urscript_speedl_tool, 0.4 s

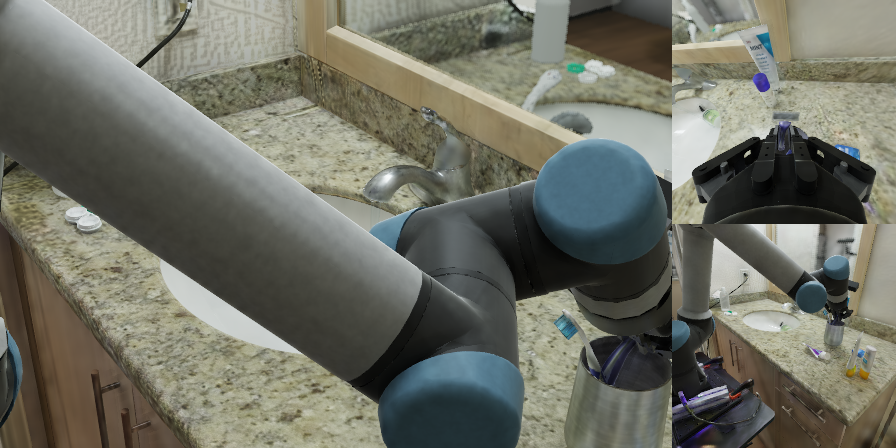R 261 498 688, 35 76 55, 71 17 -68, 14. Camera 632, 0 49 87, 100 0 0

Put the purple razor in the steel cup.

speedl(in_tool([0.001, -0.001, -0.001, 0.00, 0.00, 0.00]), a=5)
rq_move(135)
